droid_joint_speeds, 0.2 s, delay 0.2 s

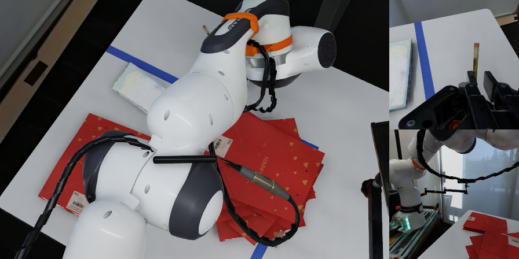R joints -14 51 -15 -73 69 114 69, 777 -159 157, 43 62 -65, 80 -60 -4, 18. Camera 50 -183 1251, 40 5 -91, 12 -99 0

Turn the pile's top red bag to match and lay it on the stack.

[0.00, -0.01, 0.01, -0.01, -0.03, 0.02, 0.00, 0.65]
